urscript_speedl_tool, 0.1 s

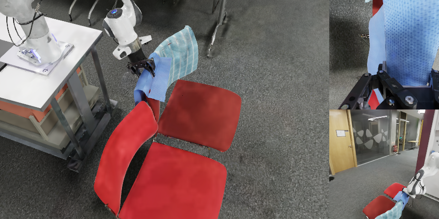R -81 938 899, 36 92 -17, 91 -38 -16, 60. Camera 1705, 0 80 60, 100 0 0

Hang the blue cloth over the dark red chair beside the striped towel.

speedl(in_tool([0.007, -0.001, 0.026, -0.05, -0.02, -0.02]), a=5)
rq_move(187)
